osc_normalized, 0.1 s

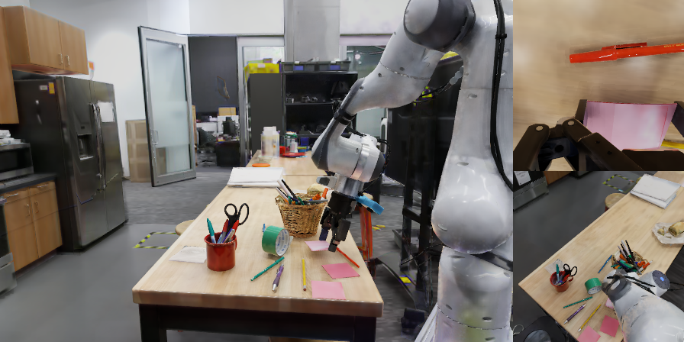R 378 -186 28, 20 24 -95, -73 68 2, 77. Camera -50 657 421, 63 -76 -18, -77 -64 -1

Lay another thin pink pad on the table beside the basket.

[-0.001, -0.002, -0.006, 0.000, 0.000, 0.000, 0.14]
